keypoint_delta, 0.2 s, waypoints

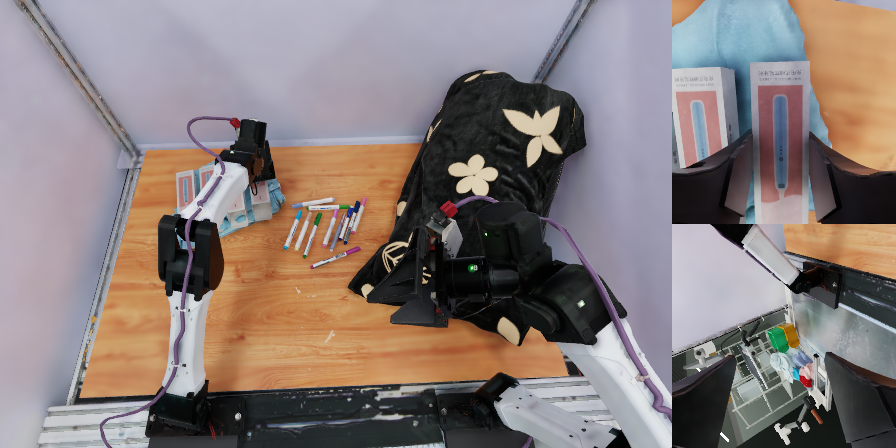R 82 538 165, -87 47 11, 46 88 -10, 82. L -212 840 626, -15 75 64, 98 1 21, 49. Camera 902, 1 87 49, 100 -1 0

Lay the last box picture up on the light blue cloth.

R500500500498496500502504499 L500503500509502500491502496
